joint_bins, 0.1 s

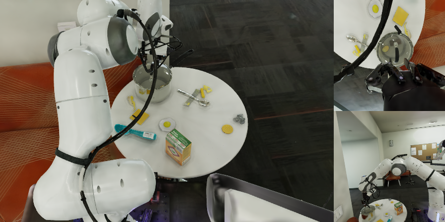R joints 10 51 -23 -84 25 133 -13, 724 -100 169, 6 1 -100, 16 99 2, 49. Camera -302 -147 1125, 62 -1 -78, -2 -100 0

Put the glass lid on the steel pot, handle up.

129 123 126 128 126 122 129 142
